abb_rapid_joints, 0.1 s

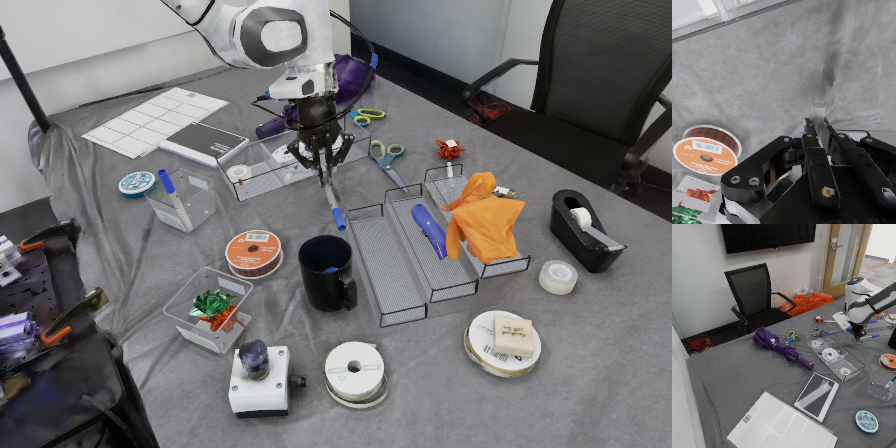R joints 9 45 -17 -96 -6 133 112, 645 -116 70, -12 -27 -95, 93 -38 0, 13. Camera 273 -745 601, 39 64 -66, 82 -57 -6
MoveAbsJ [9.5,45.0,-17.0,-95.7,-6.5,133.3,112.5], vmax, fine, tool0;
g_MoveTo 12.5;

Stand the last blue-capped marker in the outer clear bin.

MoveAbsJ [11.4,44.7,-17.4,-98.4,-7.0,134.9,115.6], vmax, fine, tool0;
g_MoveTo 0.0;
